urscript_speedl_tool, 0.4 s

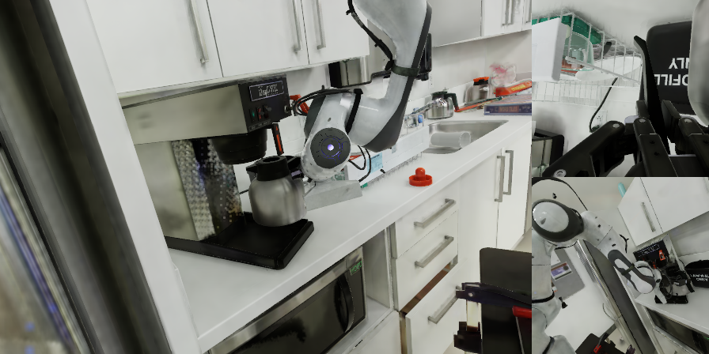R 89 254 799, -2 41 91, -100 8 -6, 16. Camera 418, -5 29 96, 98 18 0

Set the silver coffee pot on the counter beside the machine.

speedl(in_tool([-0.006, -0.105, 0.038, 0.45, 0.05, 0.21]), a=5)
rq_move(255)
